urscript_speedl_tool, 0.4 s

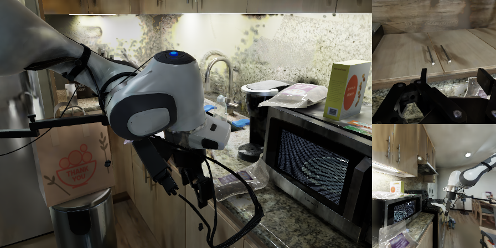R 20 394 585, 11 96 25, -45 -17 88, 75. Camera 573, 0 35 94, 100 0 0

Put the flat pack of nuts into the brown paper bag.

speedl(in_tool([-0.258, 0.127, -0.062, -0.99, -0.56, 0.61]), a=5)
rq_move(86)
